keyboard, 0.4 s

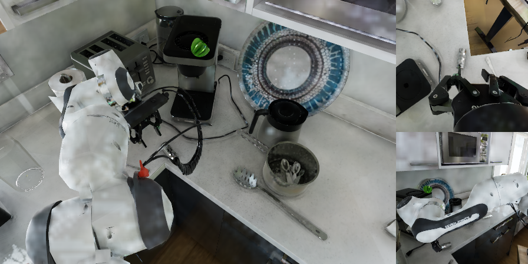R -169 738 558, 31 93 -17, -71 11 -69, 64. Camera 823, 0 78 63, 100 0 0

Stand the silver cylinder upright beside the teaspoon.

> d11 r1 w8 e3 l2 x1
